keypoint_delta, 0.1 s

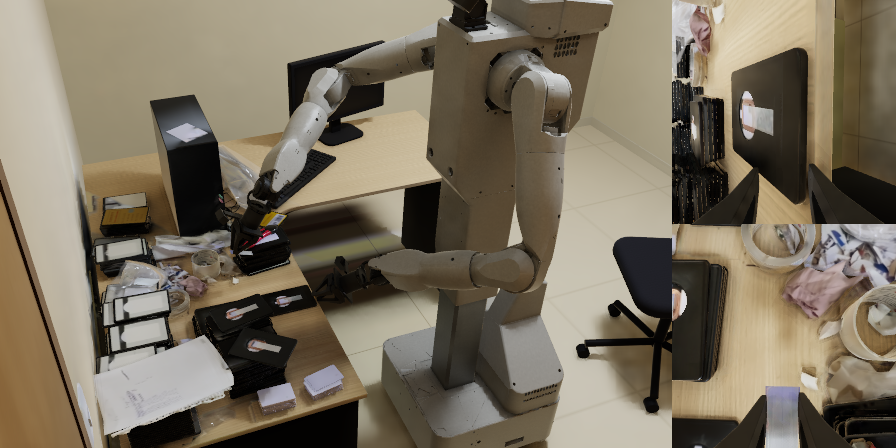R -298 1195 1616, -49 85 -21, -37 1 93, 19. L -55 1326 1557, -87 49 4, 49 85 18, 30. Base. Head 0 50. Camera 1349, 0 56 83, 100 0 0

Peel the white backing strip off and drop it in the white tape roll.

R481508520480491513494491478 L495491498517518505505515501 B500500500 E500500
